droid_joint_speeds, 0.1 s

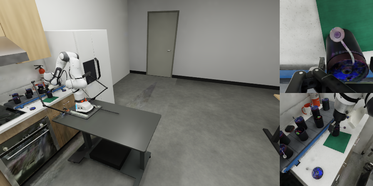R joints 103 -14 -106 -146 -47 166 38, 517 41 244, 33 3 -94, -2 100 2, 77. Camera -1264 1089 1081, 33 -83 -45, -93 -37 0

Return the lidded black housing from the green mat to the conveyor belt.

[-0.06, -0.03, 0.05, 0.00, 0.06, -0.01, -0.05, 0.12]
